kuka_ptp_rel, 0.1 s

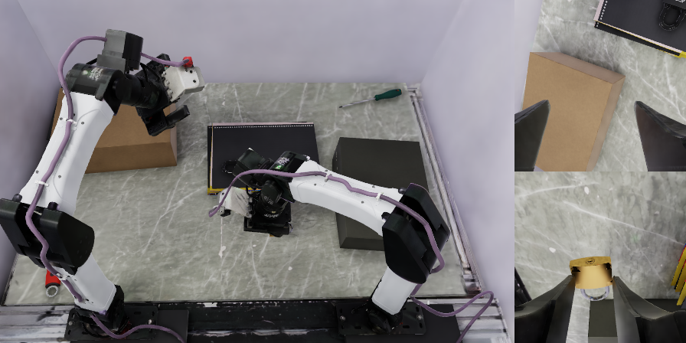R joints 51 98 75 -60 -5 -37, 196 -67 106, 1 17 -99, 100 -3 1, 38. L joints -14 97 107 -62 19 55, 402 177 294, 51 -46 -73, -86 -35 -38, 83. Camera -186 5 971, 52 -3 -85, -2 -100 2

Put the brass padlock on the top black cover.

R: PTP_REL {A1 -1.97, A2 1.64, A3 2.29, A4 -0.65, A5 0.06, A6 0.20}
R: GRIP(0.0)
L: GRIP(84.3)
